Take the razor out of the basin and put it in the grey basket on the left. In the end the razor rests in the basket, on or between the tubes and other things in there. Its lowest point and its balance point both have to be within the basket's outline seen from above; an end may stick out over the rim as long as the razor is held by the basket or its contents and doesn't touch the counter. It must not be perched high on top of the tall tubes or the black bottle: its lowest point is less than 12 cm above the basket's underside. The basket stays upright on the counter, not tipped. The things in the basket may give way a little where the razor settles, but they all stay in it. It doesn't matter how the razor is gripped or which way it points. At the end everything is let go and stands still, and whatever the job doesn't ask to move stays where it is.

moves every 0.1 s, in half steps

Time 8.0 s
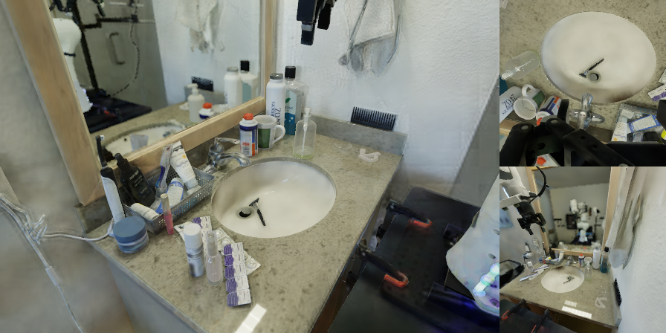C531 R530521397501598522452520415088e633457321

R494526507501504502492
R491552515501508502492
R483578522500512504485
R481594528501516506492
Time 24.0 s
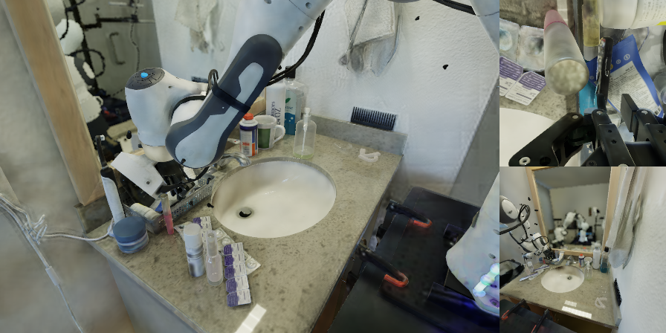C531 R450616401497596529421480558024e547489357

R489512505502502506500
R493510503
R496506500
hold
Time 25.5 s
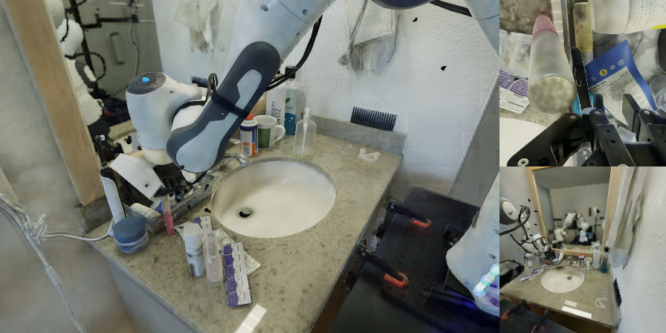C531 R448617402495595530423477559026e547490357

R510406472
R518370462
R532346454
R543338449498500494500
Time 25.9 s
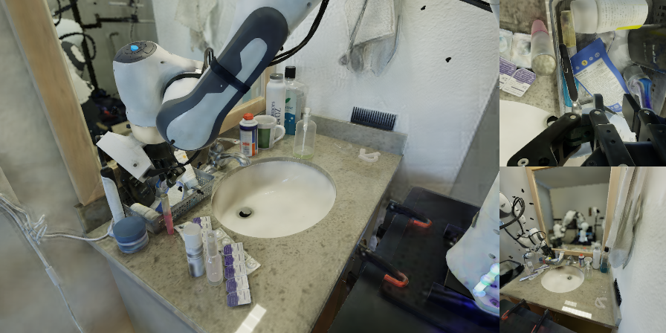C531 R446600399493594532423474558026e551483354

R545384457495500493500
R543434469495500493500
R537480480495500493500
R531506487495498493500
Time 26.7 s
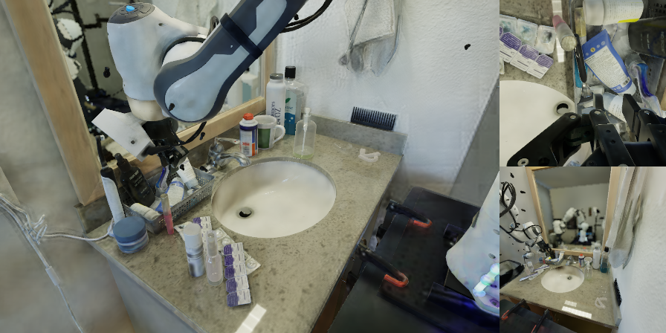C531 R450590394495595531423477559026e558475352

R507492497
R504492498
R503496501
hold
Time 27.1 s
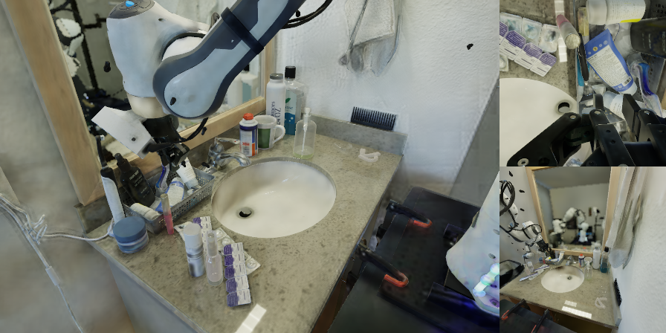C531 R451589394495595530422478559026e559474352

hold
hold
hold
hold
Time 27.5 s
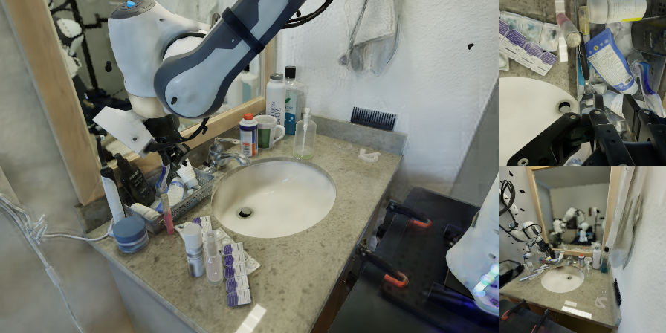C531 R451589394496595530422478559026e559474352

hold
hold
hold
hold
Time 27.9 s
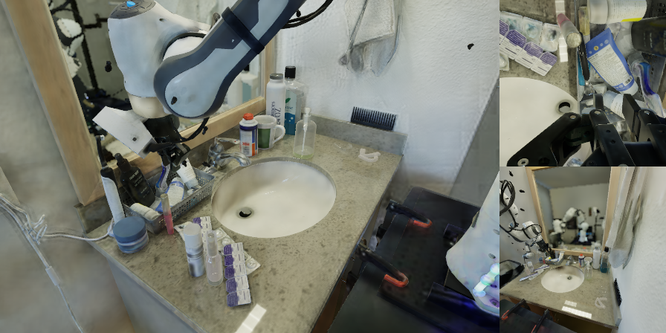C531 R451589394496595530422478559026e559474352

hold
hold
hold
hold
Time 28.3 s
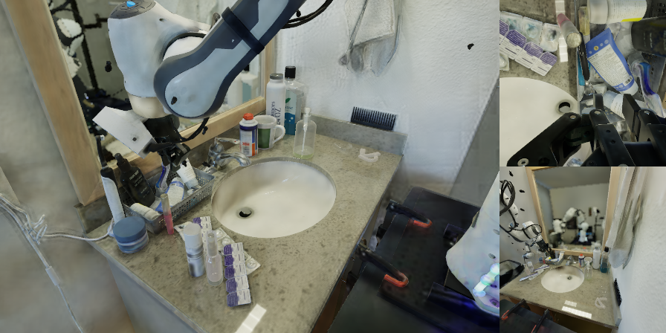C531 R451589394496595530422478559026e559474352

hold
hold
hold
hold
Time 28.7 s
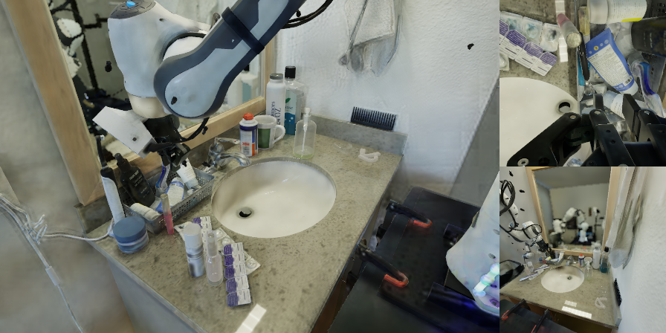C531 R451589394496595530422478559026e559474352

done
